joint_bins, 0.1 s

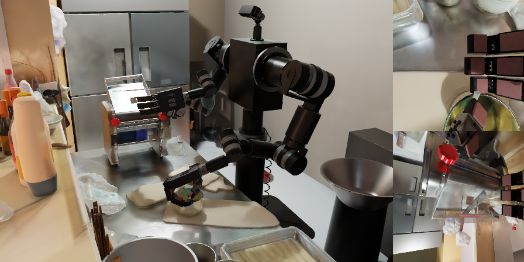R joints 136 -108 -134 -93 -37 78 -38, 498 -167 358, 44 -19 -88, 76 -44 47, 91, tips -30 88 165, 10 185 207, 6 212 184, 7 229 152. L joints 70 94 79 88 152 52 54, 514 372 88, -2 -69 -73, -79 -44 43, 5, tips -16 -100 155, -32 -112 133, -40 -120 100, -37 -138 75. Camera 948 1676 922, -32 -88 -34, -94 34 0

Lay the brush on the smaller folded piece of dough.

128 128 128 128 128 128 128 199 128 128 128 128 128 128 128 128 128 128 128 128 128 128 128 130 129 130 127 8 128 128 128 128 128 128 128 128 128 128 128 128
